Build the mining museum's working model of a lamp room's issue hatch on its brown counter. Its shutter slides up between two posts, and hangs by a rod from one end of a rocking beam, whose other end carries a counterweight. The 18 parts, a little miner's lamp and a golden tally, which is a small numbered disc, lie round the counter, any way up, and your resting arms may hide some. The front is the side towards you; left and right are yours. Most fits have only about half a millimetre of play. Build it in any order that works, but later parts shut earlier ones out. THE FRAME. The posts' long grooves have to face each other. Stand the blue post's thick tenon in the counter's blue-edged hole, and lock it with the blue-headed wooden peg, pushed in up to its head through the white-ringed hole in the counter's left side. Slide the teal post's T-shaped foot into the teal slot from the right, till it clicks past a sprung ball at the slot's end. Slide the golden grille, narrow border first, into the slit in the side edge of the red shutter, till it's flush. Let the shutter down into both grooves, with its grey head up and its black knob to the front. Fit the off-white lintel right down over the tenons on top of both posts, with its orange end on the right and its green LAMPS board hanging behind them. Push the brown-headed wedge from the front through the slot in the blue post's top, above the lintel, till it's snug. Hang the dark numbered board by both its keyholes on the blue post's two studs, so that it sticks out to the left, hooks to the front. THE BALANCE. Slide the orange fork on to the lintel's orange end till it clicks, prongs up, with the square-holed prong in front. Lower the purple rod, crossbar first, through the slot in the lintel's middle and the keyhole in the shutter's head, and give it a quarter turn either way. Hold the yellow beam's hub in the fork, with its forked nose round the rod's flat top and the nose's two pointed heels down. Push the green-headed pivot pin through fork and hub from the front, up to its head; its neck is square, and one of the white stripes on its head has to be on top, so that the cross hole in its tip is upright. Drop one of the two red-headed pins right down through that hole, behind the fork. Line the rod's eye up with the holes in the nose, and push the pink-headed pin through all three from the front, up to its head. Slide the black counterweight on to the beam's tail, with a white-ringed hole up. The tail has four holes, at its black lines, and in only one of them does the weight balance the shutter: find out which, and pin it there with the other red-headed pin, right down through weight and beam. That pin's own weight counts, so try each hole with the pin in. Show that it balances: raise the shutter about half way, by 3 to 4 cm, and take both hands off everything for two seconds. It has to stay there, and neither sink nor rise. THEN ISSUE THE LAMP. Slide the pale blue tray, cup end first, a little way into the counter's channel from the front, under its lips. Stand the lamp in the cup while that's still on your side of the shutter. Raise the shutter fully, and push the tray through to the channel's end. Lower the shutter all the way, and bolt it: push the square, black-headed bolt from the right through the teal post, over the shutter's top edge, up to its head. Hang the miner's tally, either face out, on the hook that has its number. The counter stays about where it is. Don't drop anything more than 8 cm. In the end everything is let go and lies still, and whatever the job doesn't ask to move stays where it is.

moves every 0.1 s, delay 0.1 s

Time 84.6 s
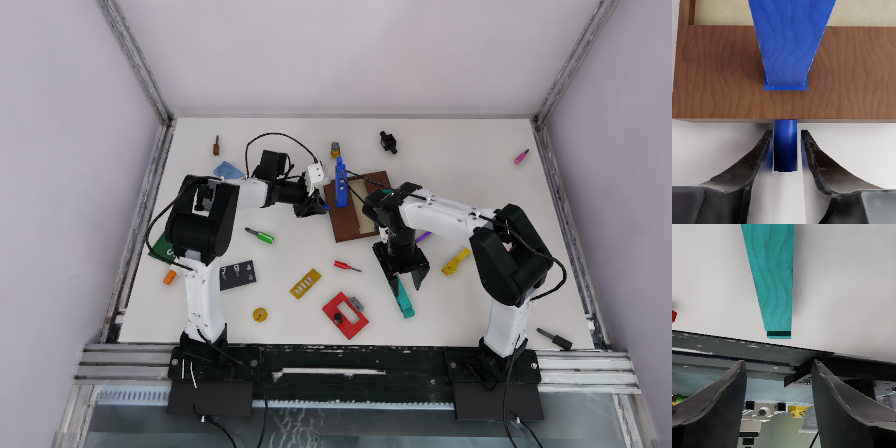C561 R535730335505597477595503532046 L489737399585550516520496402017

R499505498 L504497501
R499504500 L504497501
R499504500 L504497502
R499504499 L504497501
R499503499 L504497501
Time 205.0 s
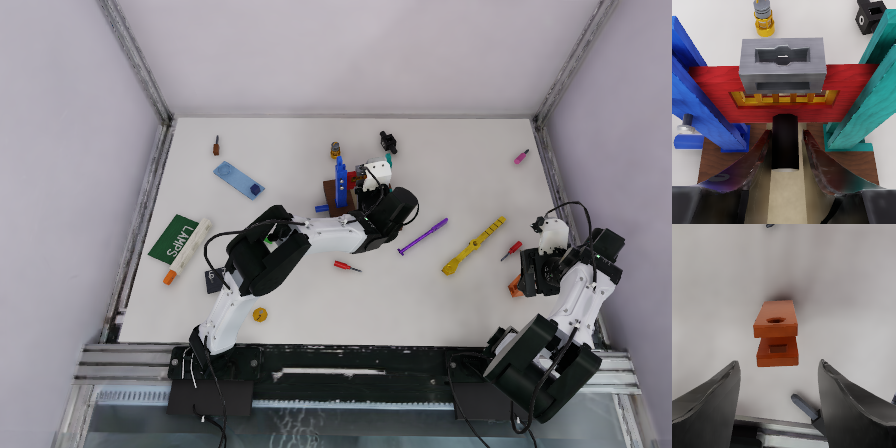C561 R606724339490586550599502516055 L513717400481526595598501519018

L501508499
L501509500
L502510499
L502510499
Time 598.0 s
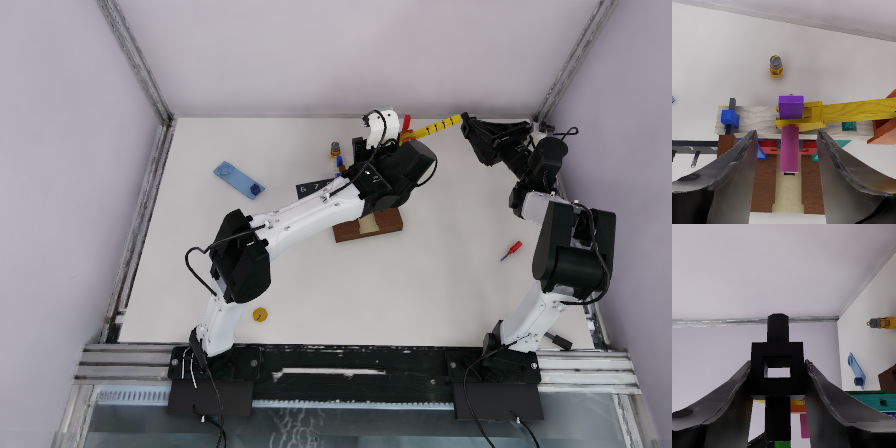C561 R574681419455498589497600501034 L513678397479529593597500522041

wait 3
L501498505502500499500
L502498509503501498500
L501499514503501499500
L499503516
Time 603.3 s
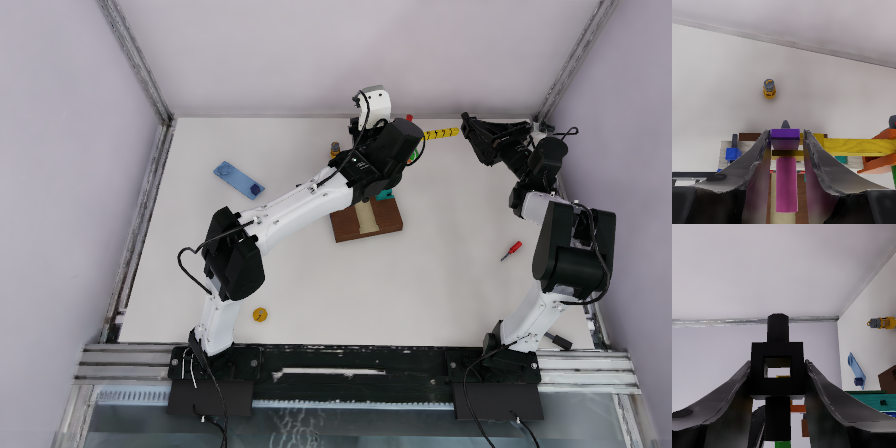C561 R574681419455498589497600501034 L510670404482526595598494520020

L501506503
L501506502
L501506502
L501505502
L501505502
L501505502
L501505502
L502506502
L501506502
L501505502
L502505501
L502505501
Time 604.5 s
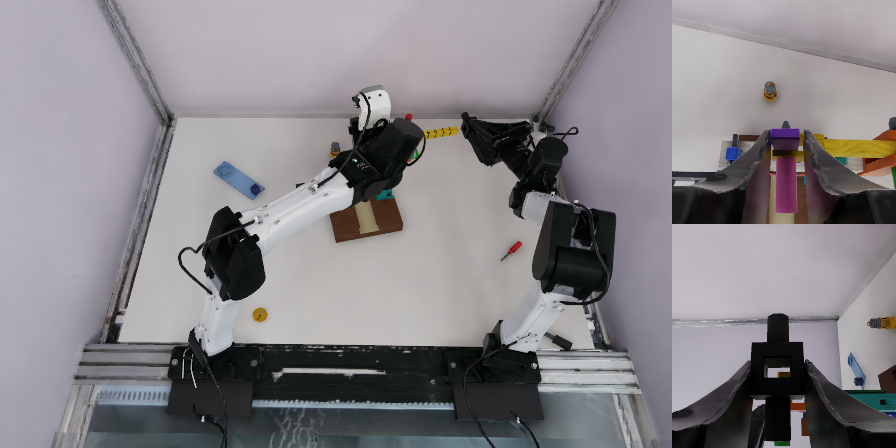C561 R574681419455498589497600501034 L510670404481525595597494522020

L502505500
L502505500
L502505500
L502505500
R497502501500499501490 L502505500
R494503501499498502490 L502505499
R495503502499498502490 L502505499
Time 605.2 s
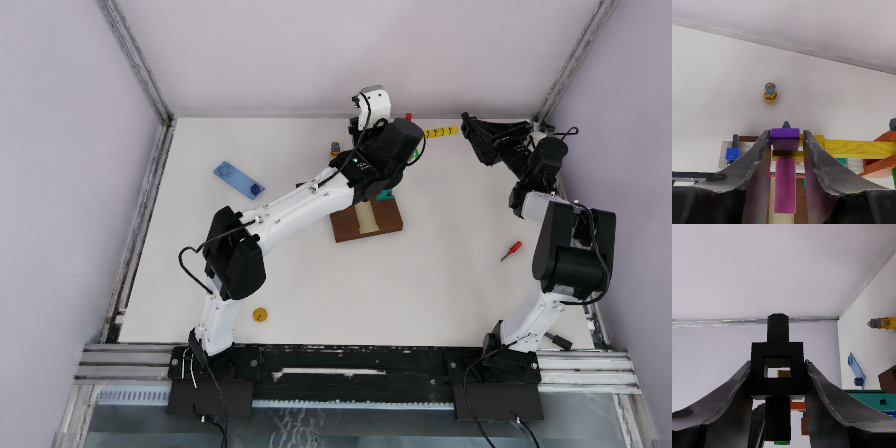C561 R574681419455498589497600501034 L510671405480525595597494522020

R493506502498497503490 L502503499
R492508503497496504490
R492509504497496504490 L500496499
R494510504497497504490 L500495498
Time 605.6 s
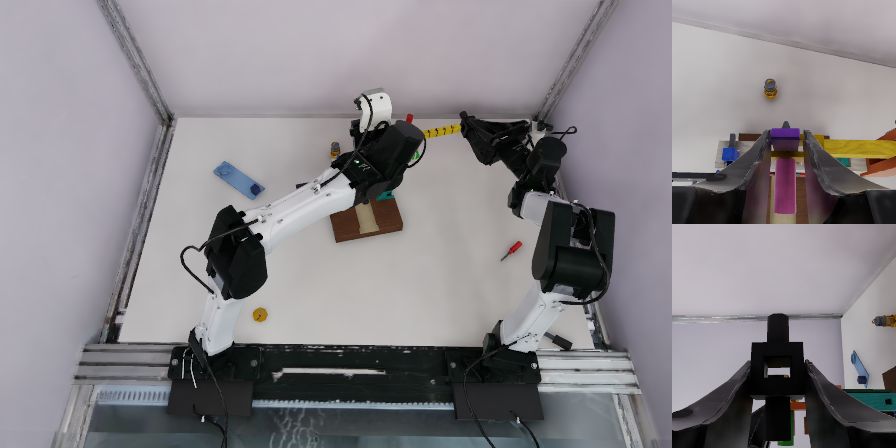C561 R573680419453496588495600502034 L511673405481526595598495521020

R496510503497498503490 L500495499
R498509503498499502490 L500495499
R498508502 L499495499
R498509502497499502490 L499495499
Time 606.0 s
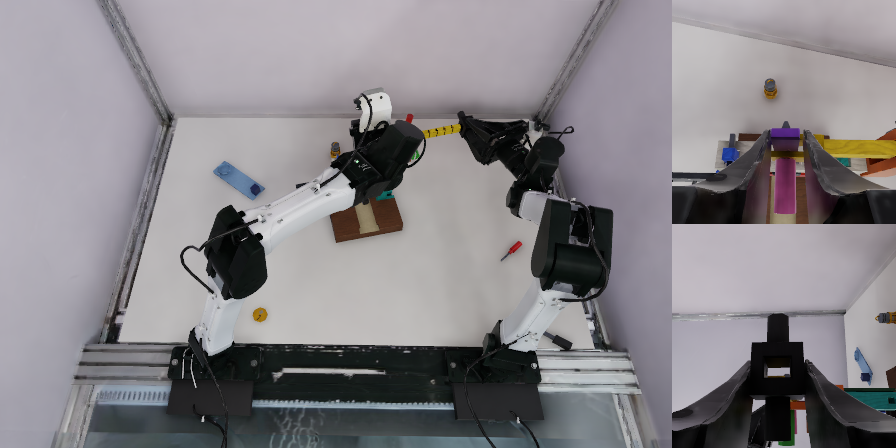C561 R572680419453496588494600502034 L511673405481526595598495521020

R498509502497499501490 L499495499
R499507502 L498495499
R499503501 L498495499
L498495499
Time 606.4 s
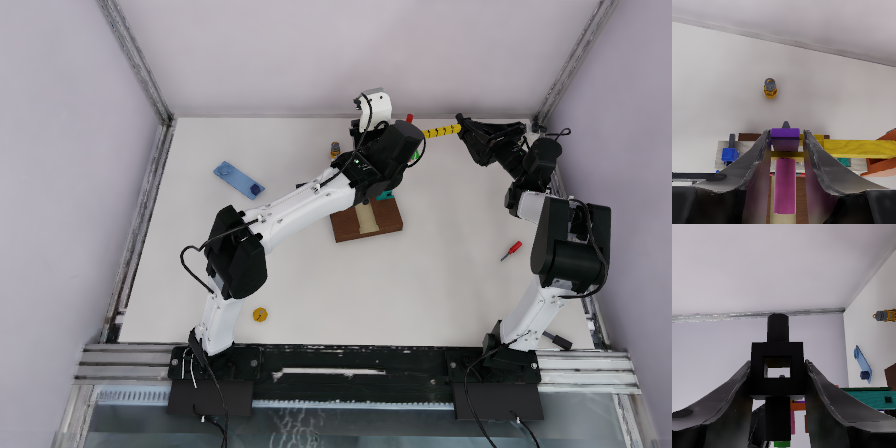C561 R572683420452497588493600500034 L511673405481526595598495521020

L499495499
L499495499
L498495499
L498495500
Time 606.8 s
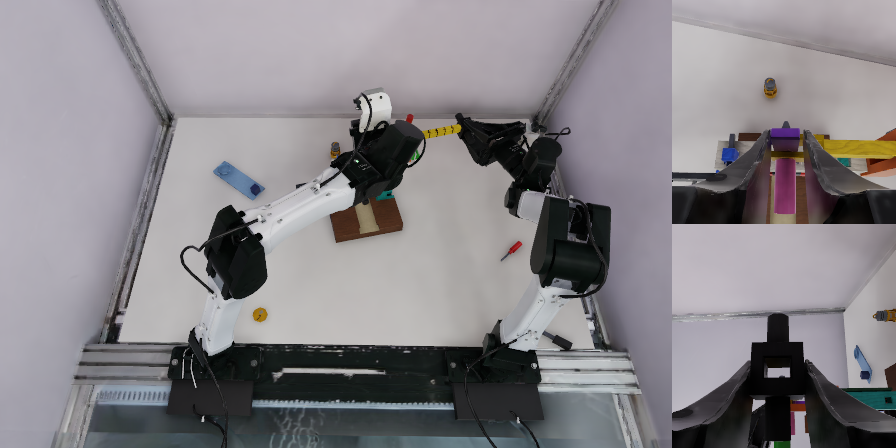C561 R572682420452497588493600500034 L511673405481526595598495521020

L498496500
L499496500
L499496499
L499496499
L499496500
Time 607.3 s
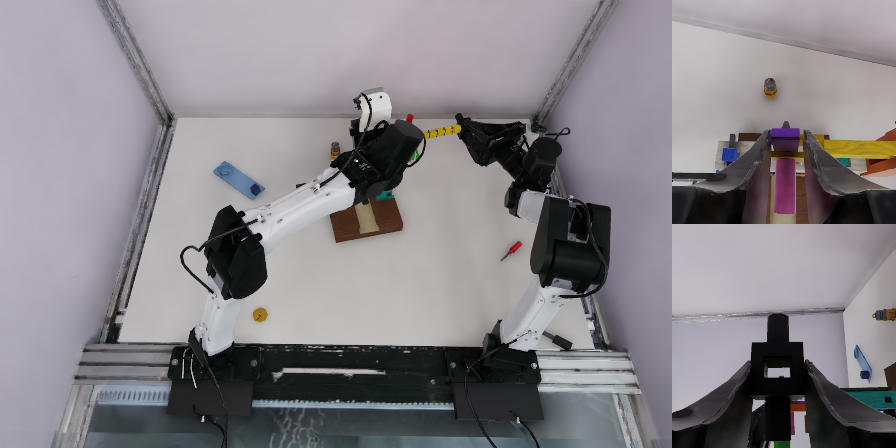C561 R572683420452497588493600499034 L511673405481526595598495521020

L499496500
L499497500
L499498500
L499498500
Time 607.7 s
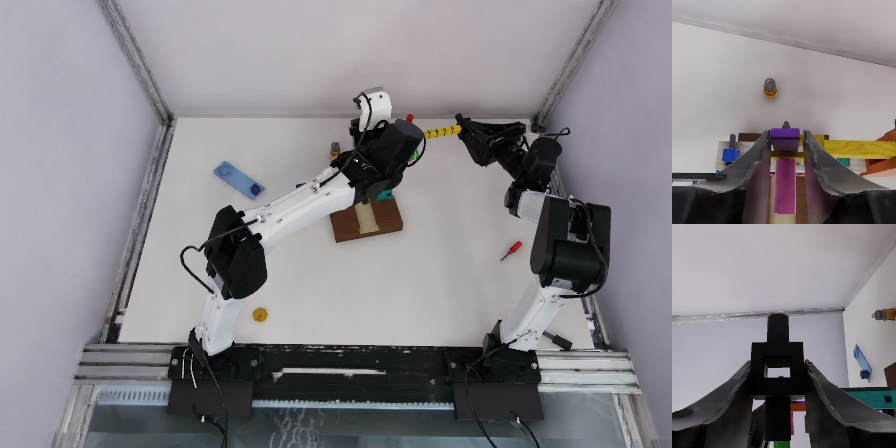C561 R572683420452498588493600499034 L510672405481526595598495521020

L499498500
L499498500
hold
R503499500
R506500501
R508499499501501499490
R509498497502502498490
R511498495503504498490
R514497493504505497490
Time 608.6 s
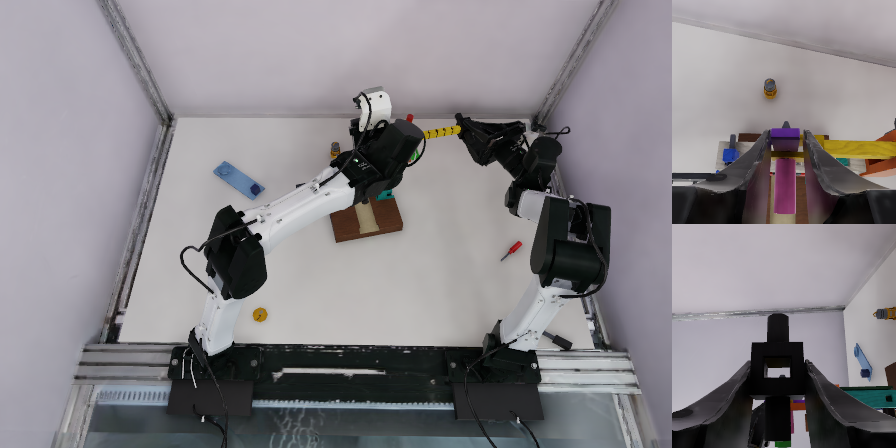C561 R572682420451497587493600499034 L510672405481526595598494521020

R513497493504504498490
R507497492504503498490
R501497492503502498490
R498497492503501498490 L501502500
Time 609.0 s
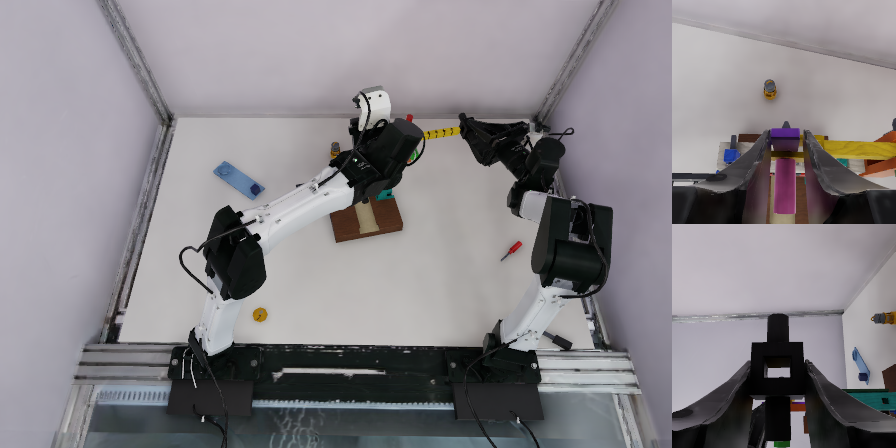C561 R574682420452497588494600501034 L510672405481526595598494521020

R496497491503502498490
R496496491503502499490
R497496492503502499490
R498495493503502499490
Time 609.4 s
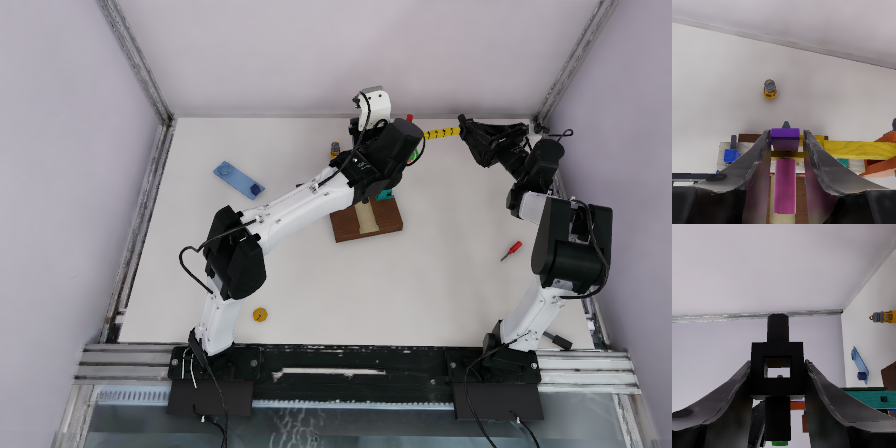C561 R573683419452497588494600500034 L510672405481526595598494521020

R501495494503503499490
R502495494503503499490
R502495494503503499490
R502495494503503499490
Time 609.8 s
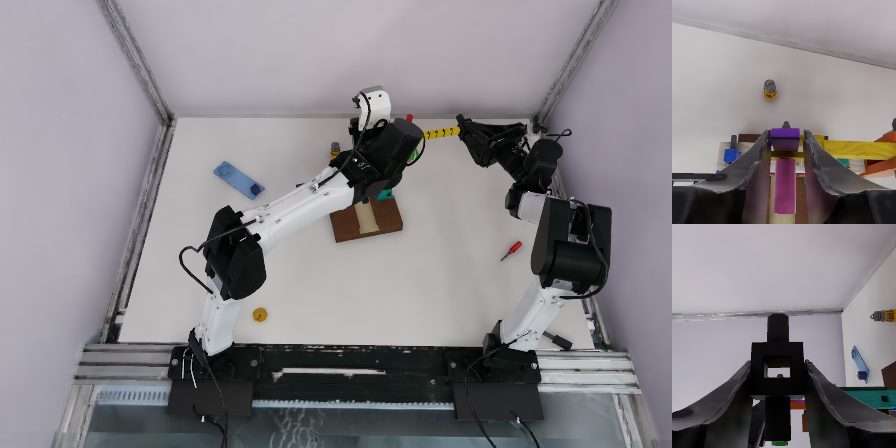C561 R572683419452497588494600501034 L510672405481526595598494521020

R502495495503502499490
R501496497503501499490
R501498499
R501502500
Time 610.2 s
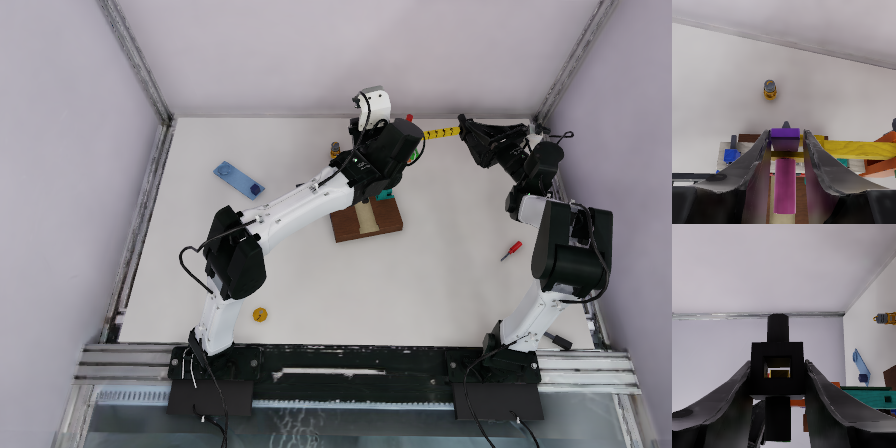C561 R572681418454495588495600504034 L510672405481526595598494521020

R501503500
R501502500
R501502500
R500502501
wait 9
R499501501
R498501501499501500490
R497501500
R497501500
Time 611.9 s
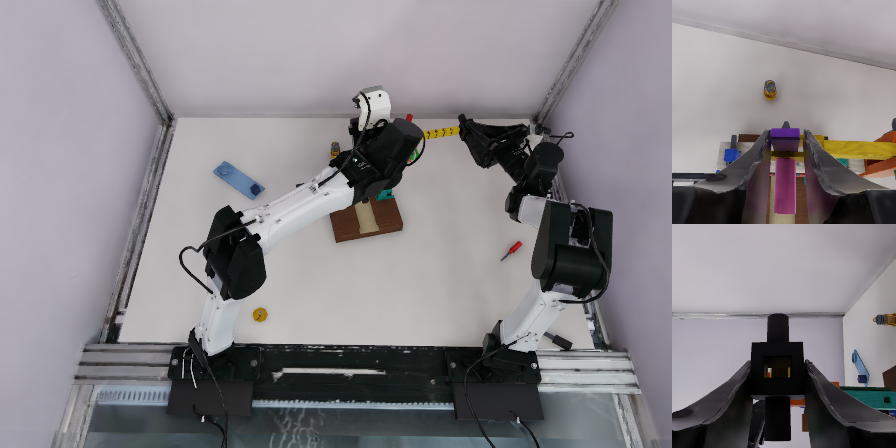C561 R572681417454494589496600504034 L510671405481526595598494521020

R495501499
R495501498
R496501498
R497501498
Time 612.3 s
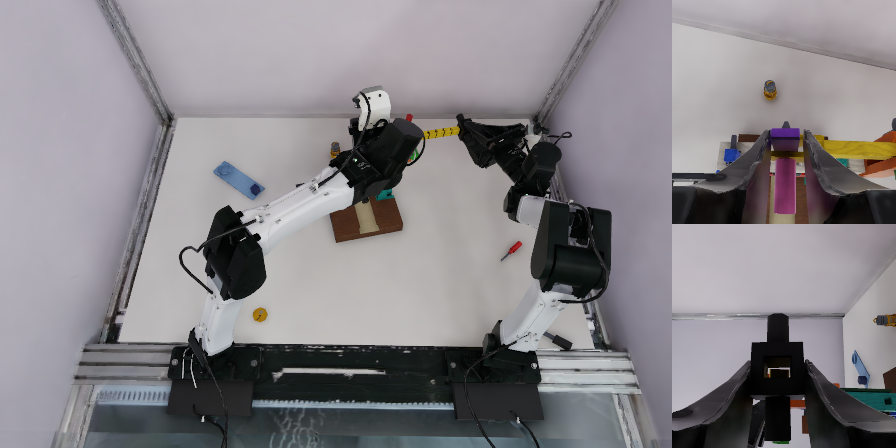C561 R571681418454494589496600504034 L510671405481526595598494521020

R498501498
R499501498
R499500498
R499498498
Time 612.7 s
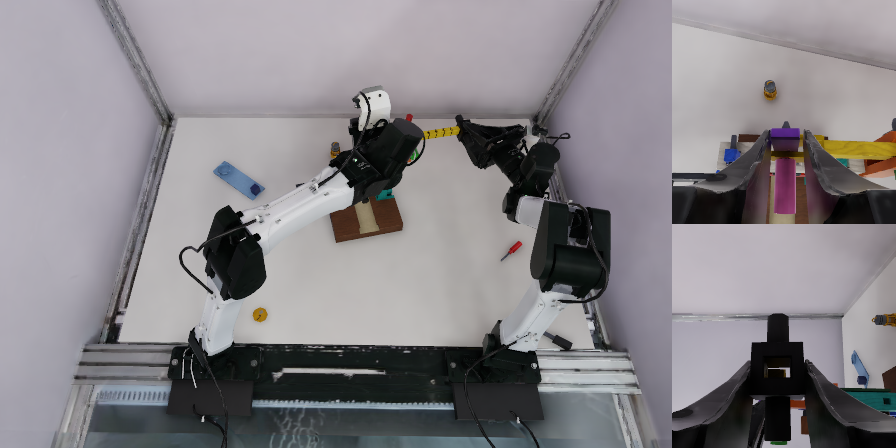C561 R571682418455495589495600503034 L510671405481526595598494521020

R499497498
R499496499
R499497499
hold
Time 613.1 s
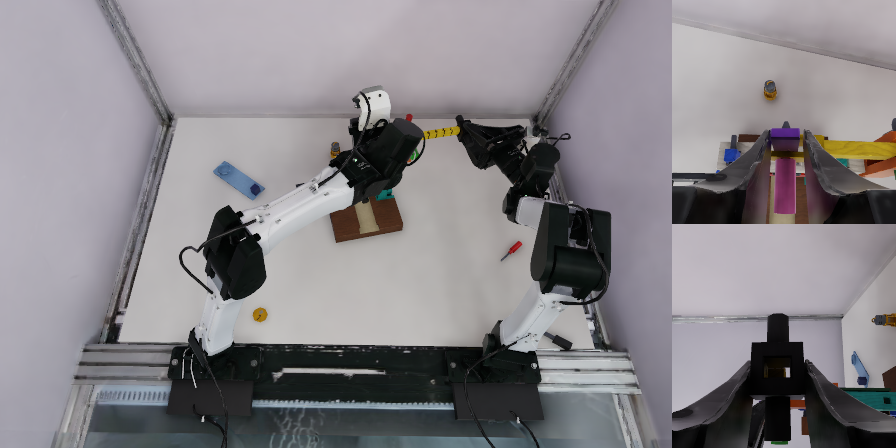C561 R571682417455495589495600503034 L510671405481526595598494521020

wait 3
R499500500499499500490
R497501500
R496500501
R495498501
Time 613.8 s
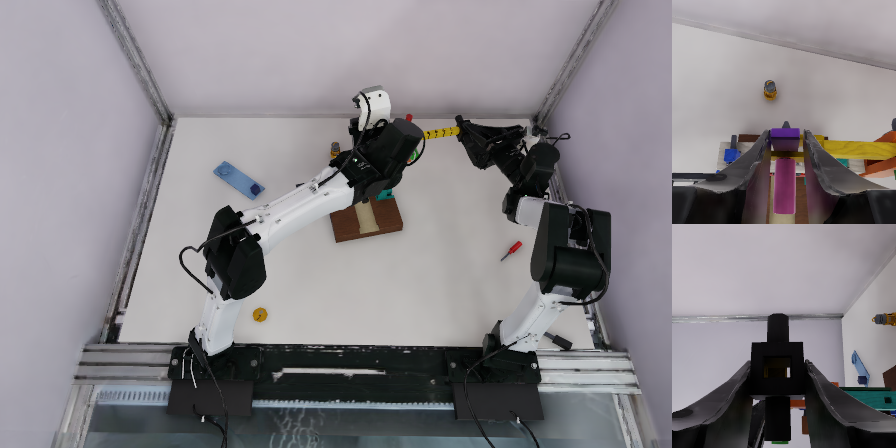C561 R571682417455496589495600503034 L510671405481526595598494521020

R493498501
R491498500
R489498499
R488498499
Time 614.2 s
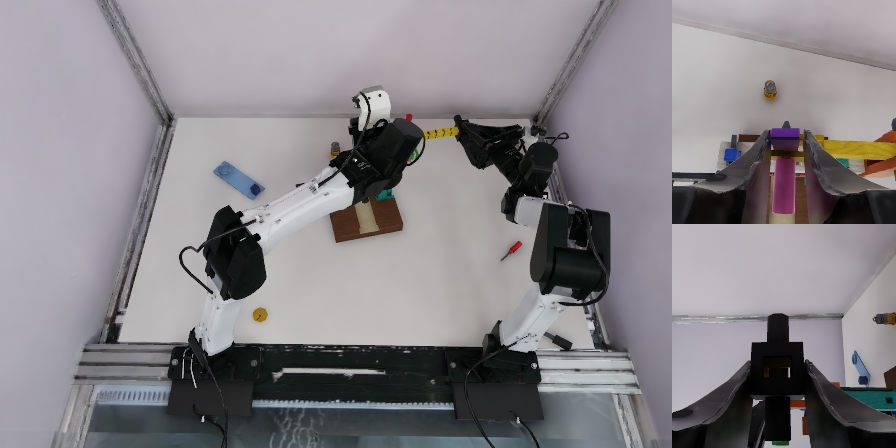C561 R569681417455496589495600502034 L510671405481525595597494522020

R491500499
R493501499
R494501499
R494501499
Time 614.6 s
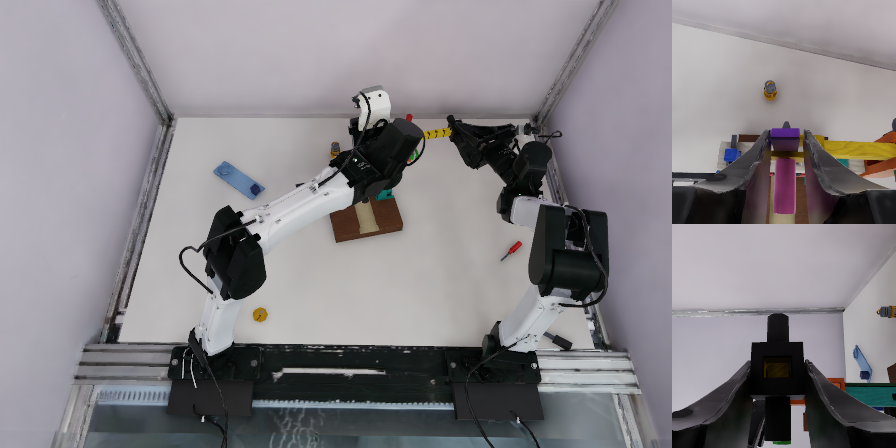C561 R566681417453496588496600502034 L510671405481525595597494522020

R496500499
R498501500
hold
R501501501
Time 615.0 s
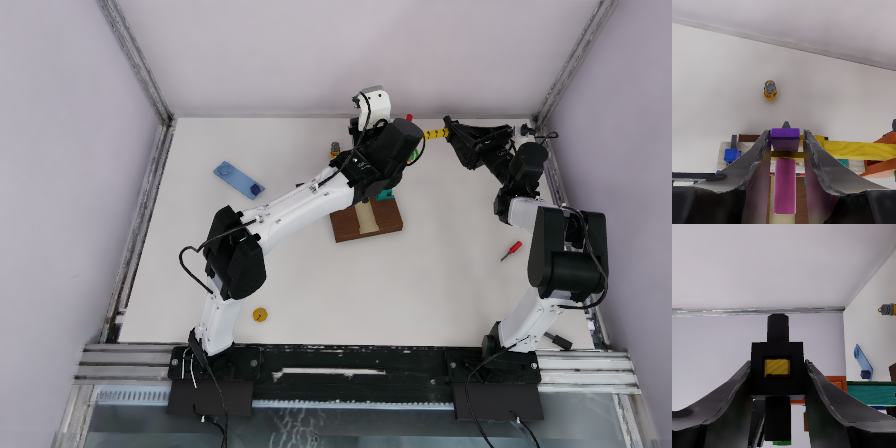C561 R564681416453496588496600502034 L510671405481525595597494522020

hold
hold
hold
hold
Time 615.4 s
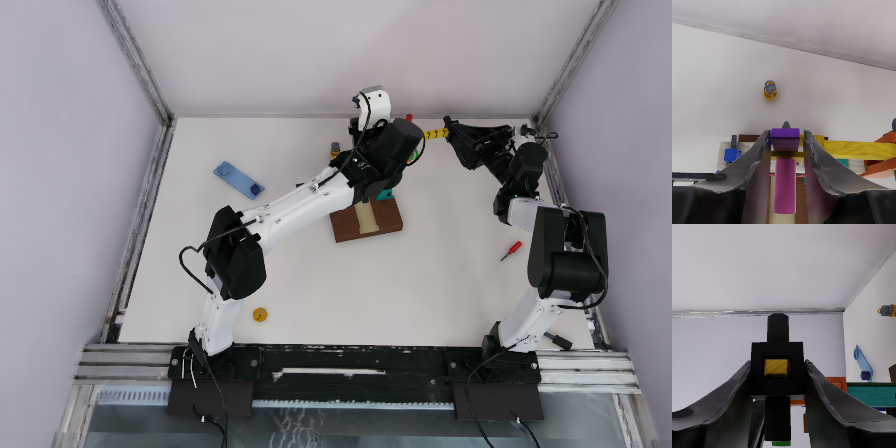C561 R564681416454496588496600502034 L510671405481525595597494522020

hold
hold
R500500500500500500517 L500500500500500499516
R500500500500500500517 L500500500500500499516
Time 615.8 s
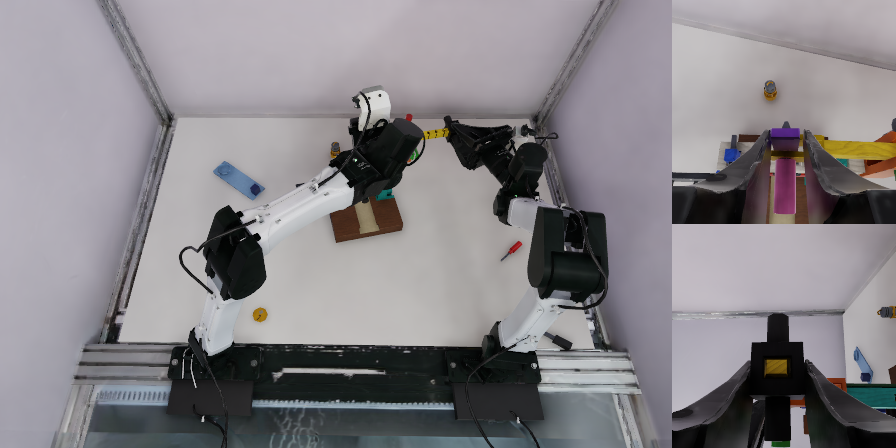C561 R564681416454496589496600502034 L510671405481525595597494522020

R500500500500500500517 L500500500500500499515
R500502500 L499502498
R500505501 L498504498
R500506501 L498504498
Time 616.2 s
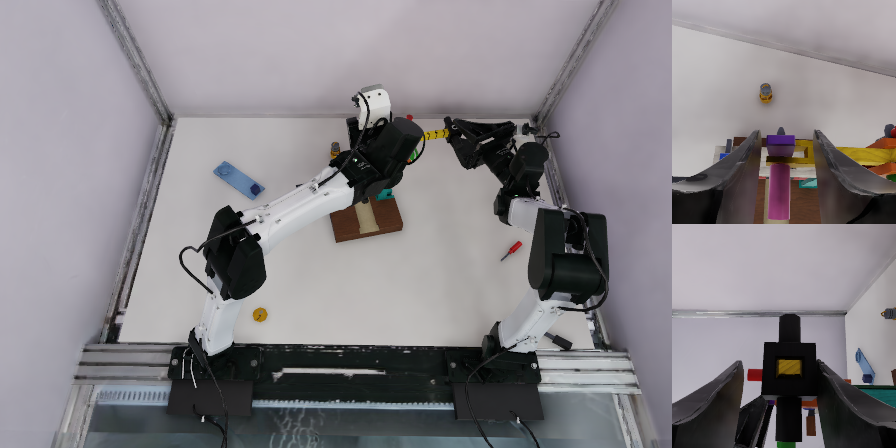C561 R564679416454495589496600504050 L511670405481524595597491521035

R500506501 L498504498
R500506501 L498504498
R500506501 L498503498
R500506501 L498502499
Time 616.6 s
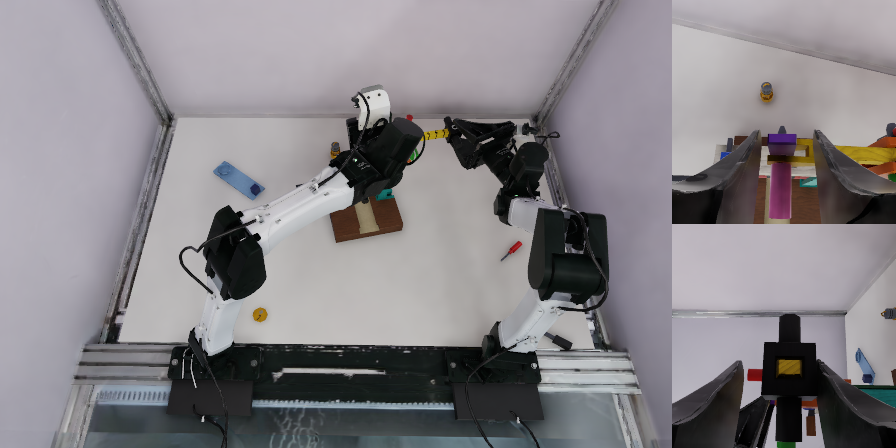C561 R564679416454495589496600504050 L510671405481525595597492522035

R500506501
R500506501
R500505501
R500505501
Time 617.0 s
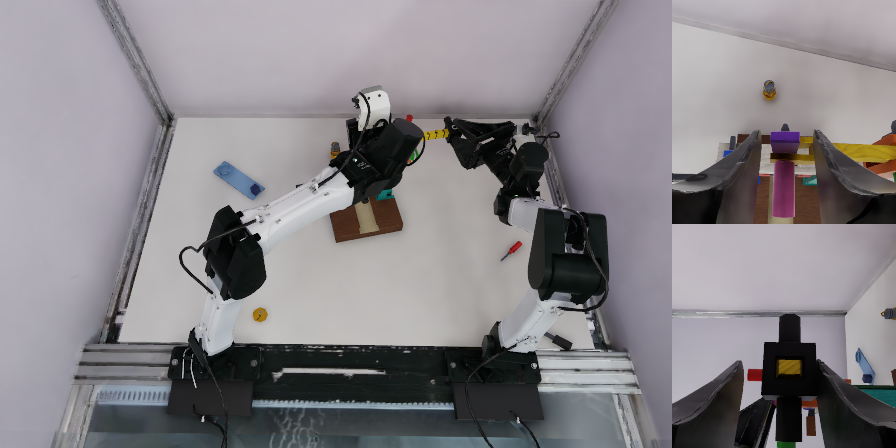C561 R564679416454495589496600504050 L510672405481526595597493522035

R500505501
R500505501
R500505501
R500504500
hold
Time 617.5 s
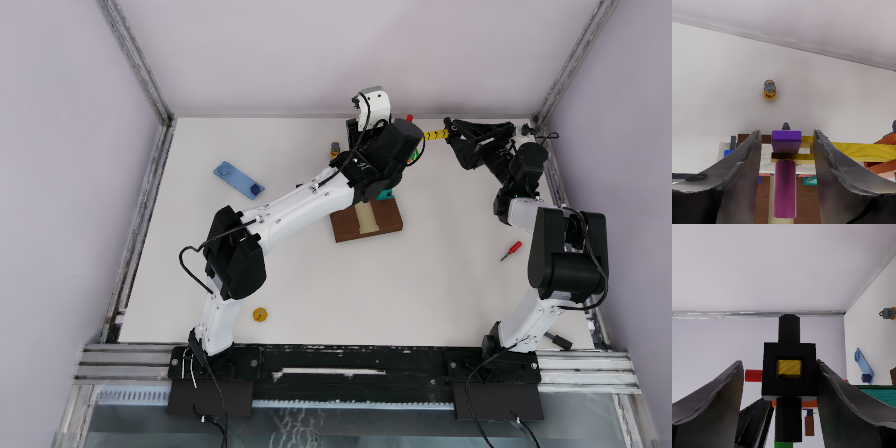C561 R564680416454495589496600503050 L510672405481526595597493522035

hold
hold
R500500500500500500460
R500500500500500500460
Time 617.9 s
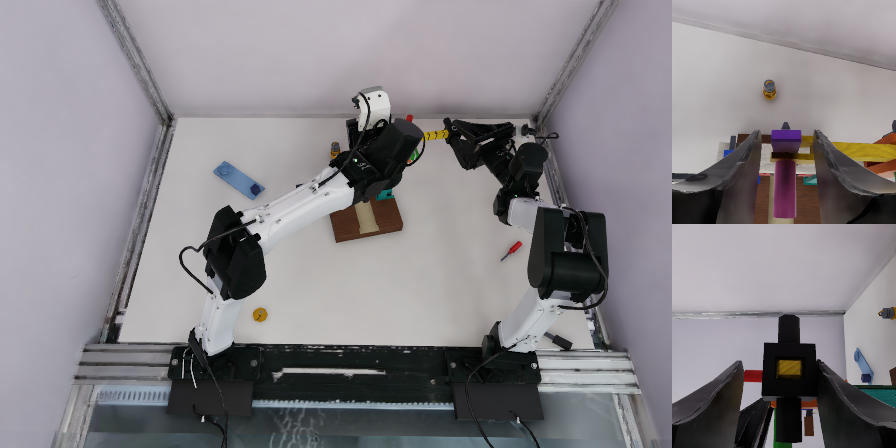C561 R564681416454496589496600503045 L510672405481526595597493522035

R500499500500500500461
R500499500501500500467
R500499500501500500467
R500498500501500500467
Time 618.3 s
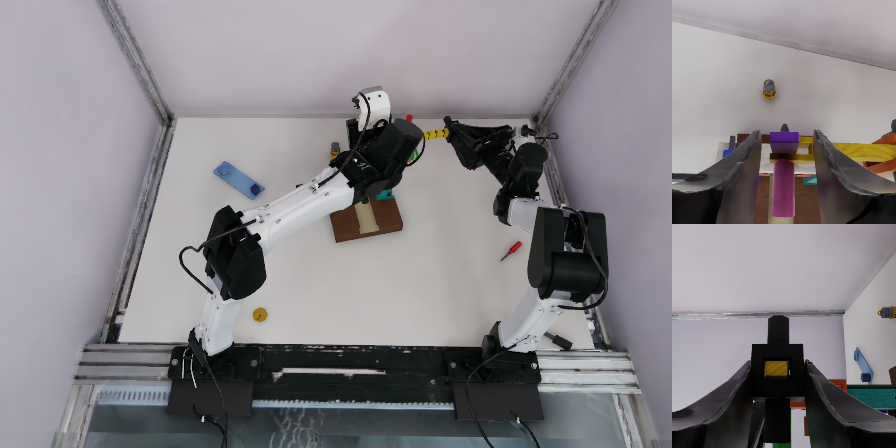C561 R564681416454496589496600502034 L510672405481526595597493521035

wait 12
R499500500500499499490
R498500501
R495500500
R494500500
R491501500
R489501499
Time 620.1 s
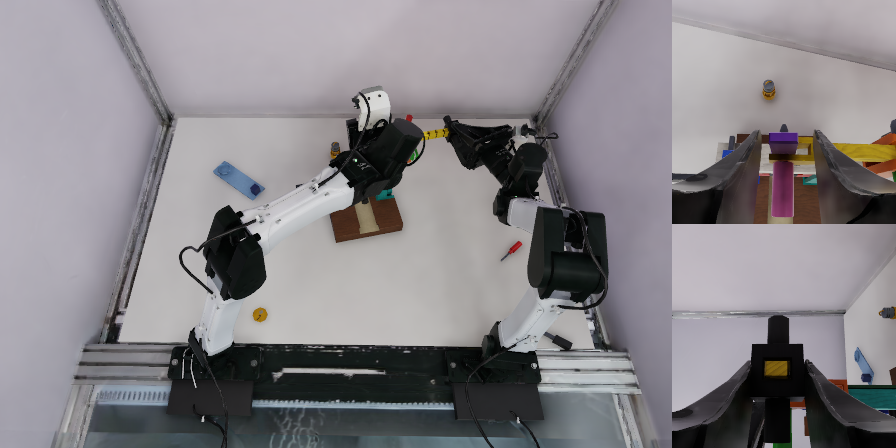C561 R564681416454495589496600503034 L510672405481526595597493521035

R490501498499499500490
R491501498
R492501497
R492501497
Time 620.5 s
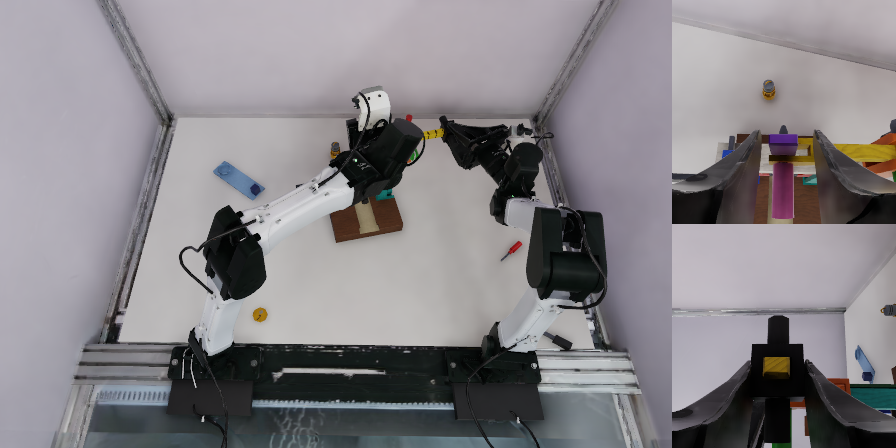C561 R561681416453495588496600503034 L510672405481526595597493521035

R494501497
R495500498
R496500498
R497499498
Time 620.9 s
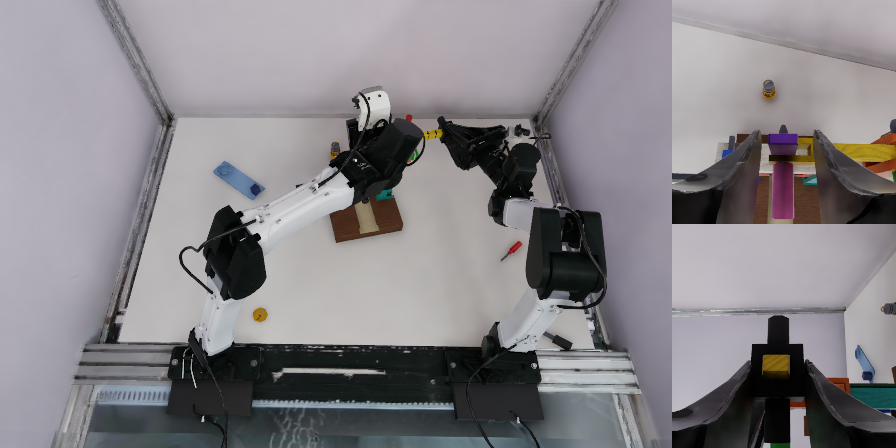C561 R560681416453496588496600503034 L510672405481526595597493521035

R497499498
R496500497
R497500498
R497500497
R498498498
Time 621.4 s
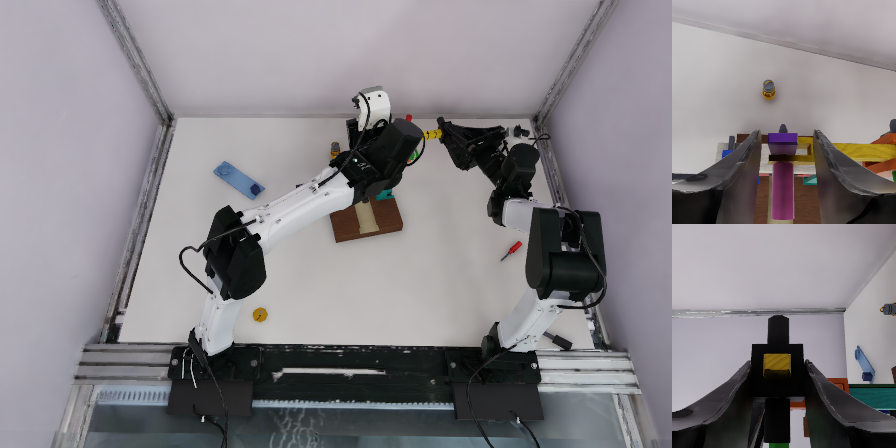C561 R560682416454496589495600502034 L510672405481526595597493521035

R498498498
R499498498
R499499498
hold
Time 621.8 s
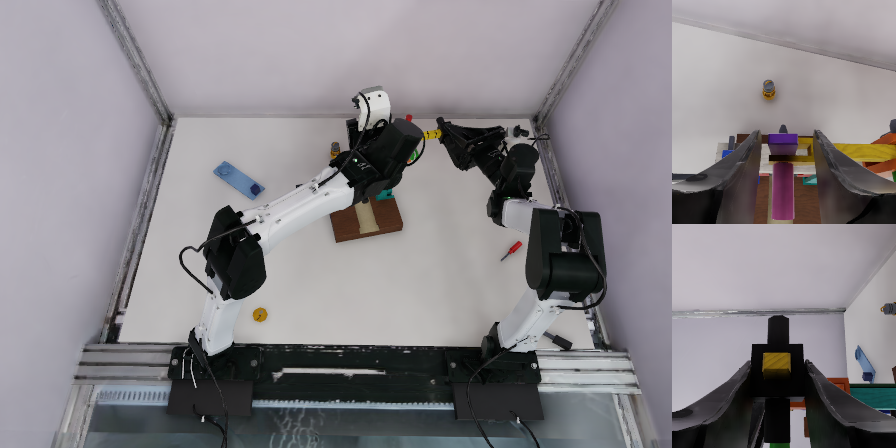C561 R560681416454496589495600502034 L510672405481526595597493521035

hold
hold
hold
R500500500500500500517
R500500500500500500517 L500499500500500499500
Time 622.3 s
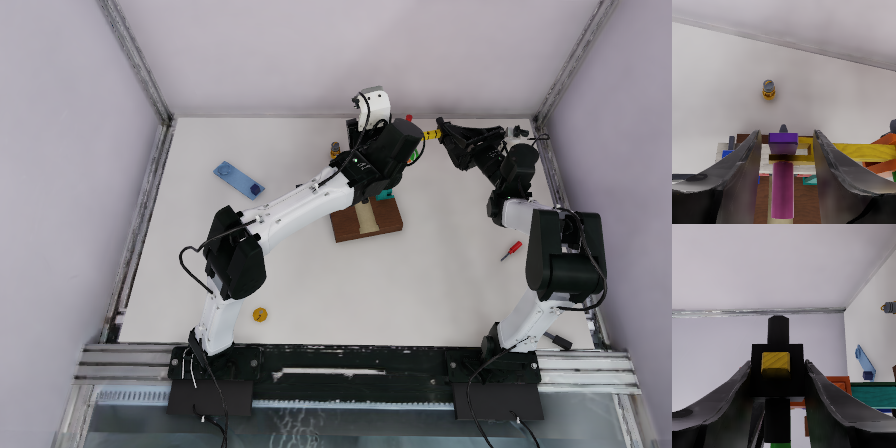C561 R560681416454496589495600502034 L510672405481526595597493521035

R500500500500500500516
hold
R502499501
R502499501
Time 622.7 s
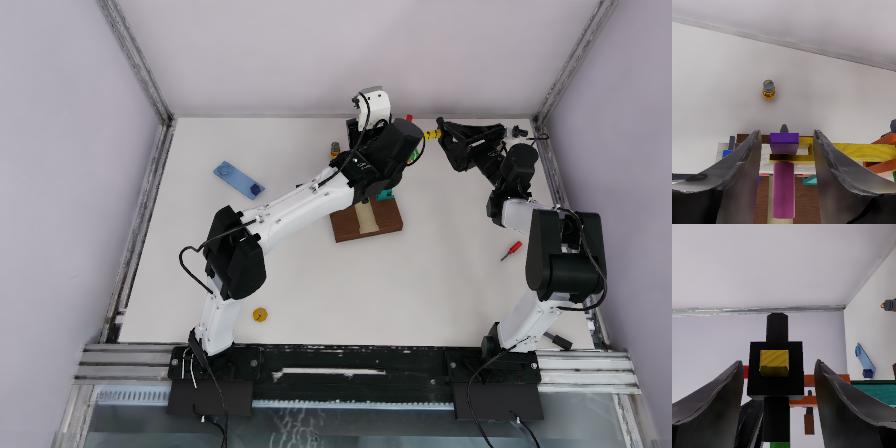C561 R559681416453496588495600502050 L510672405481526595597493521035

R502499501
R502499501
R502499501
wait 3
R500500500500500500460 L500500500500500500466
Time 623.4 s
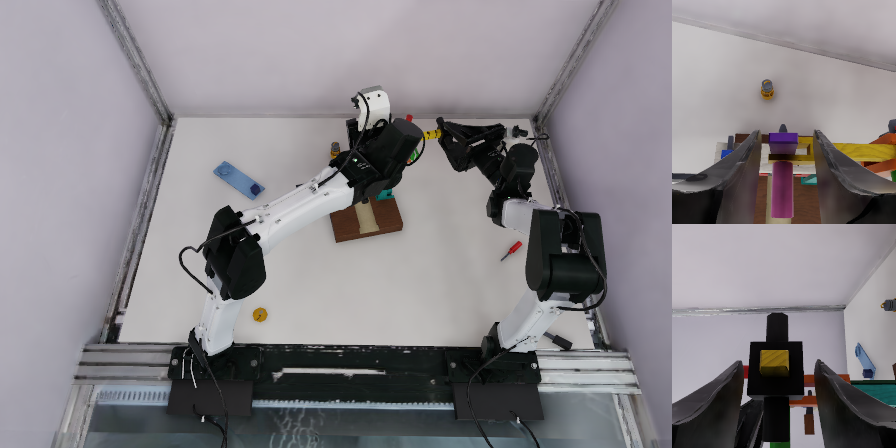C561 R559681416453496588495600502050 L510671405481526595597492521035

R500500500500500500460 L500499500500500499466
R500500500500500500462 L500499500500500499479
R500501500500500500467 L500499500500500499481
R500500500500500500467 L501499500500500499481
